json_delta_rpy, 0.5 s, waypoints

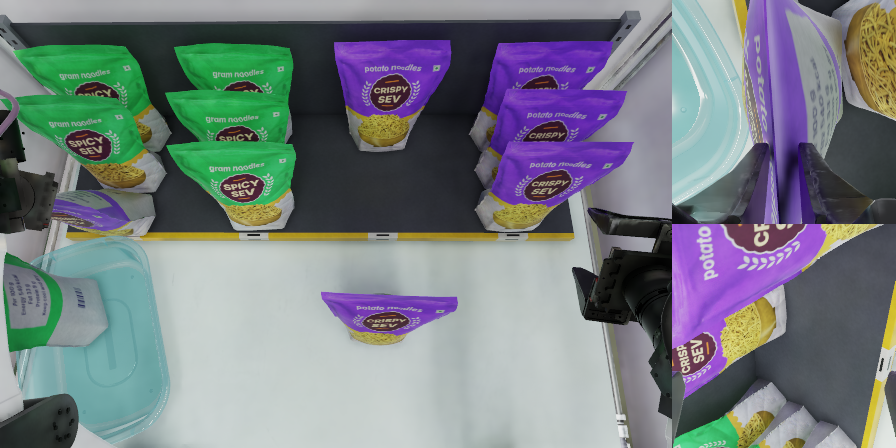R 352 -349 328, 69 -20 -69, -71 -2 -70, 85. L 415 435 280, 29 57 -77, 96 -17 24, 14. Camera 181 -22 902, 32 2 -95, 2 -100 -1

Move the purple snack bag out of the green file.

{"right": {"position": {"x": -0.1, "y": 0.2, "z": 0.0}, "rotation": {"roll": 0.0, "pitch": 0.1, "yaw": 0.1}, "grip": 1.00}, "left": {"position": {"x": -8.3, "y": 0.3, "z": 39.7}, "rotation": {"roll": 0.8, "pitch": -4.3, "yaw": 0.0}, "grip": 0.00}}
